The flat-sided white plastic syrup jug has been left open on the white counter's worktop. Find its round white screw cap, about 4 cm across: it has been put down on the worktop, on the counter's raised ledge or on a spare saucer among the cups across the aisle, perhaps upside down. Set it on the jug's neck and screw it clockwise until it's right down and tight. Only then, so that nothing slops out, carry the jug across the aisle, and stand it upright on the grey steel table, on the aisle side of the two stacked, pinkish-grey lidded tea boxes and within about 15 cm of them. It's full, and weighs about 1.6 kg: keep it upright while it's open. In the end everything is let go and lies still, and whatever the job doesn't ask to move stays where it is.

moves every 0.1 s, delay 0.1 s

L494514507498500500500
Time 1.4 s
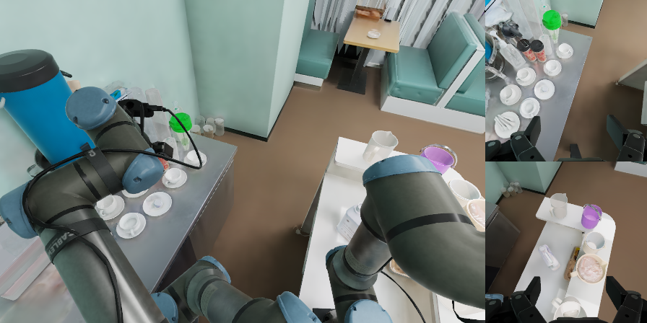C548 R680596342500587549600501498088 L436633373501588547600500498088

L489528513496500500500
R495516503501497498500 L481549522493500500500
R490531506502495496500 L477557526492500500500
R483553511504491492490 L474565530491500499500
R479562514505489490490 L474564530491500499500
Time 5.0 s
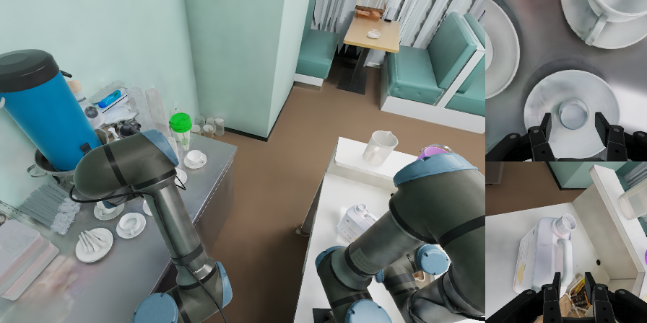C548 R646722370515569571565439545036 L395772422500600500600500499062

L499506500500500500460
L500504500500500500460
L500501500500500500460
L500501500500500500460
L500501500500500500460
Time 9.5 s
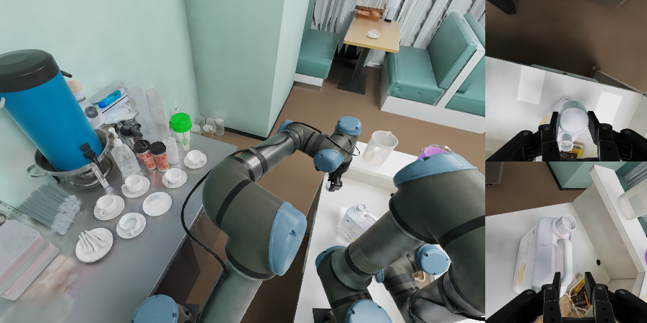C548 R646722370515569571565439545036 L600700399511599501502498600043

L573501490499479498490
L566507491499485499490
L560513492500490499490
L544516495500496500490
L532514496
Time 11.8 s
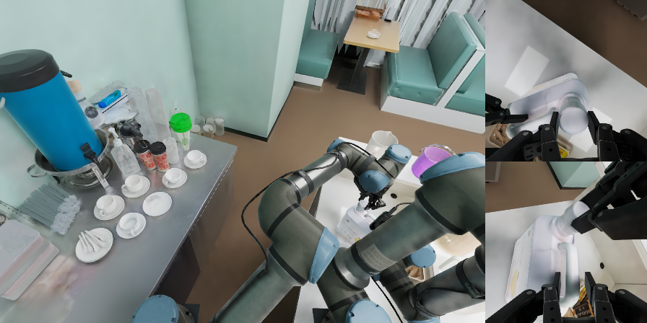C548 R647732377515569571565439545036 L634724394500600500476500597043

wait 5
L500501500
L500502500
L500503500
L500504500
L500504499
L500504499
L500504500
L500503500
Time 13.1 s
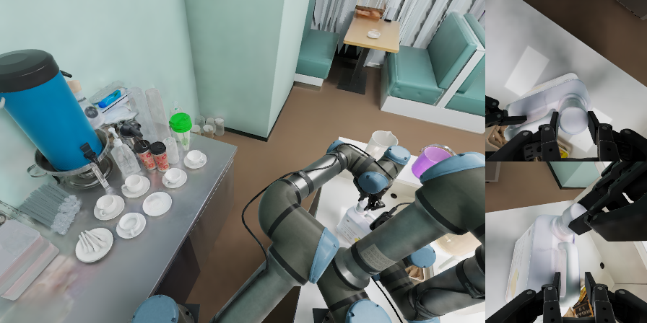C548 R647732377515569571565439545036 L634726394500600500476500597043

L500503500
L500503500
L500503500
L500504499
L500503500
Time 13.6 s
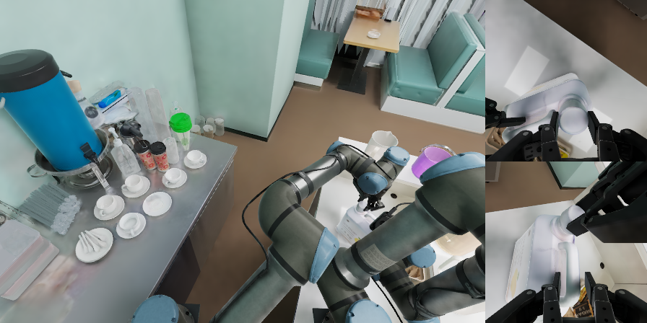C548 R647732377515569571565439545036 L634727394500600500476500597043

L500504500
L500502500
L500502500
L500503499
L500502500
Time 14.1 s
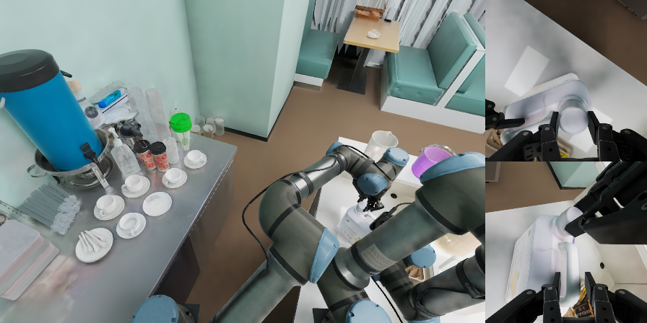C548 R647732377515569571565439545036 L634728394500600500476500597043

L500502500
L500503500
L500502500
L500503499
L500503499
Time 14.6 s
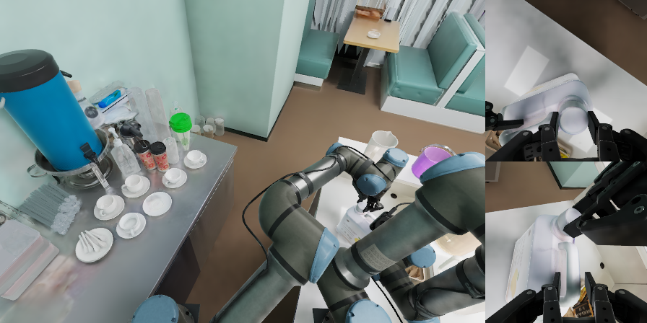C548 R647732377515569571565439545036 L634729394500600500476500597043

L500503499
L500500500
hold
hold
hold
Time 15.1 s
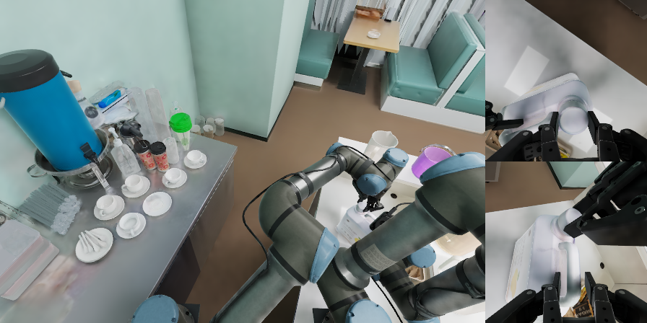C548 R647732377515569571565439545036 L634729394500600500476500597043

hold
L500501500
L500502500
L500502500
L500503500
L500504500
L500504499
L500500500
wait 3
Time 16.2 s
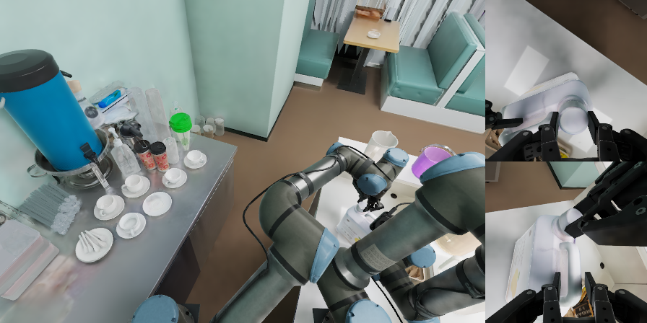C548 R647732377515569571565439545036 L635729394500600500476500597043

hold
R500500500500501500464
R500500500500501500464 L499500499
R499500500500500500464
R499500501500499500478
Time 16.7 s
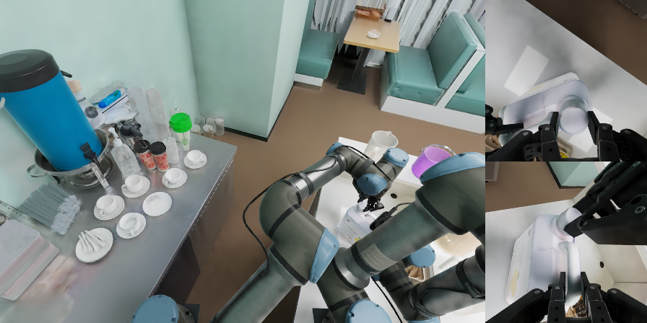C548 R648732377516569571565439545023 L634729394500600501476499597043

R499500501500500500478
R499500501500500500478
hold
L499500499500505500490
L499500499500510499490
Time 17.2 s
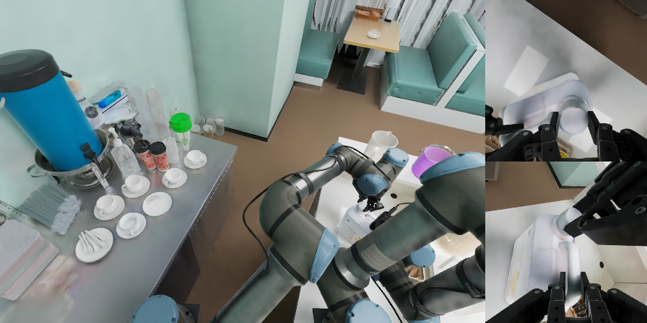C548 R648732377516569571564438545023 L634729394500600501476499597043

L499500499500516500490
L499500499500518500490
L499500499500525500490
L500501499500531500490
L500500499499538500490
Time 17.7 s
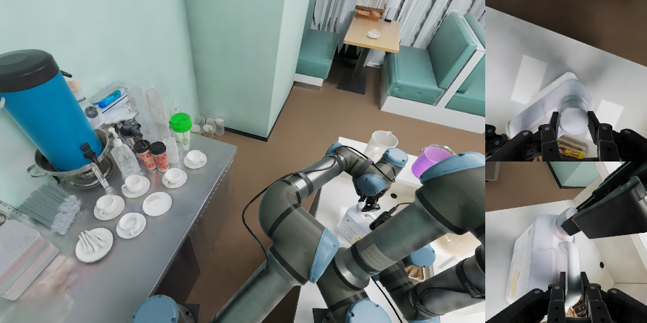C548 R648732377516569571565439545023 L634729394501600501511499599043

L500500499499541501490
L500501499500542500490
L500502500500542500490
L500502499500542500490
L500501499500543500490
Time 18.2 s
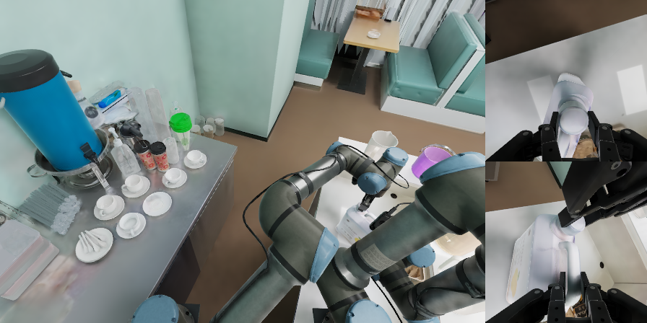C548 R648732377516569571565439545023 L634729395501600500564499577043

L500501499500539500490
L500501499500536500490
L500501499500530501490
L500500499500527500490
L500500500500500500490
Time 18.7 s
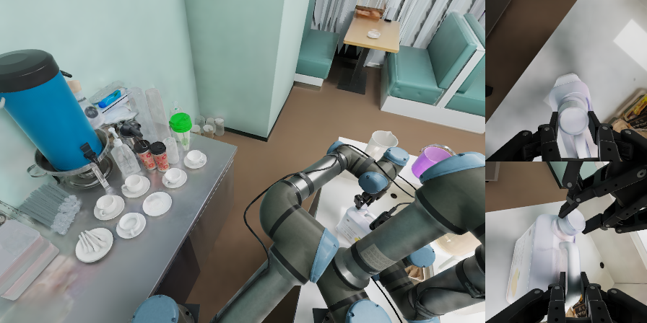C548 R647732377516569571565439545023 L634729395501600500597499526043

L500500500500500500490
L500499500500497500490
L499498500500507500490
L499498500
L499498500
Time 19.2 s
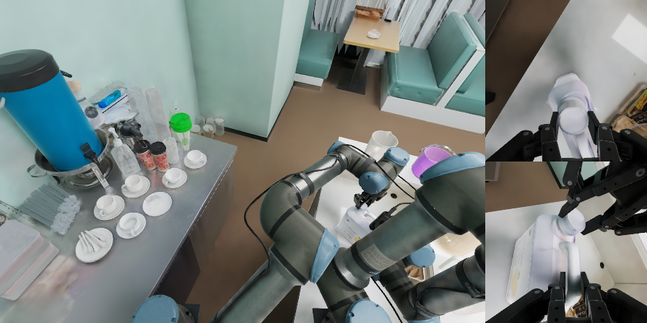C548 R647732377516569571565439545023 L634729395501600500597499526043

R500500500500500500514 L500498500500500500516
R500499499500500500514 L500497500500500500516
R499494493500500500514 L500492499500499500516
R498488487500500500509 L501486498500498500511
R502479479501502497500 L509488488500490500500
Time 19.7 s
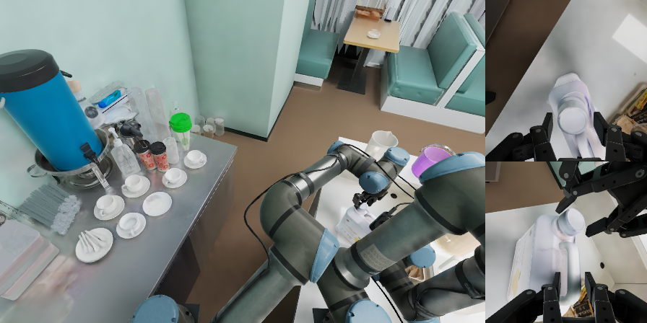C548 R647731376515569571565439545036 L634728395500600500597500526058

R507475476502504494500 L516492479500483500500
R519477478503508487500 L520499472500478500500
R529482484503510482500 L519503473500478500500
R535486487503512480500 L514510480500484500491
R535486487503512480500 L510514487500489500491
